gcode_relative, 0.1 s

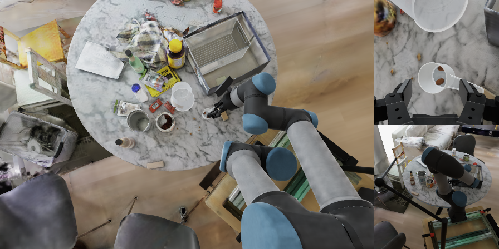R 308 -36 81, 27 40 -88, 4 -91 -40, 57. Camera 283 179 966, 8 -10 -99, -77 -64 0

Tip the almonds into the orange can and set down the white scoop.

G91 G1 X-0.1 Y0.0 Z-1.1 A0.5 B-2.6 C2.9 S57.4
